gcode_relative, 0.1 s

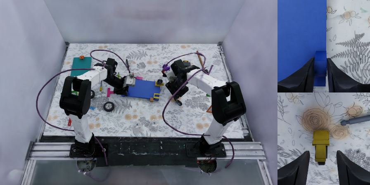R 295 -182 51, 16 12 -98, 60 -80 0, 36. L 319 112 54, -10 -71 -70, -99 14 -1, 14. Camera -194 36 937, 50 1 -86, 0 -100 -1

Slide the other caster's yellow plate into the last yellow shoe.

T1 G91 G1 X0.2 Y0.1 Z0.5 A0.0 B0.0 C0.0 S37.2
T2 G91 G1 X0.0 Y0.0 Z0.0 A0.0 B0.0 C0.0 S0.0
